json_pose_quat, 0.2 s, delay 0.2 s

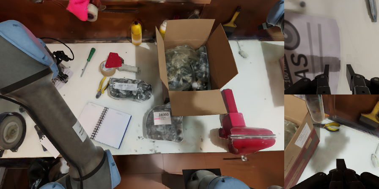R 678 -583 366, 48 22 -85, 42 -91 0, 0. L 610 470 31, 0 1 -100, -50 -87 -1, 29. Camera 82 6 890, 44 -3 -90, -3 -100 2
{"right": {"position": [0.678, -0.583, 0.366], "rotation": [0.060, -0.939, -0.205, -0.269], "gripper": 0.000}, "left": {"position": [0.610, 0.470, 0.031], "rotation": [0.003, -0.966, 0.259, -0.001], "gripper": 0.029}}

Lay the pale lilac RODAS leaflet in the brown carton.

{"right": {"position": [0.678, -0.583, 0.367], "rotation": [0.060, -0.939, -0.205, -0.270]}, "left": {"position": [0.609, 0.469, 0.023], "rotation": [0.004, -0.966, 0.259, 0.000], "gripper": 0.028}}
